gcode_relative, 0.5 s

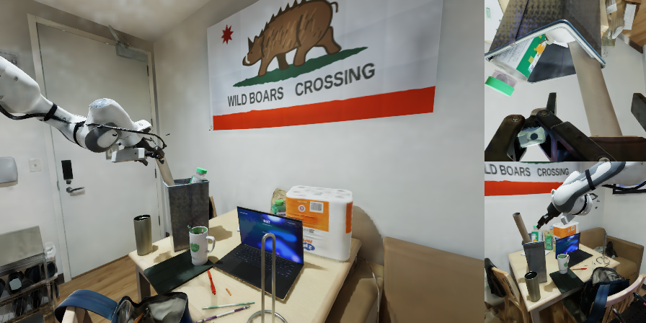R 617 285 476, 64 37 -68, -58 81 -10, 77. Camera 211 -619 582, 75 66 -12, 66 -75 -2

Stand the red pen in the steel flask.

G91 G1 X5.4 Y-84.1 Z-88.2 A-0.3 B2.6 C5.8 S66.6
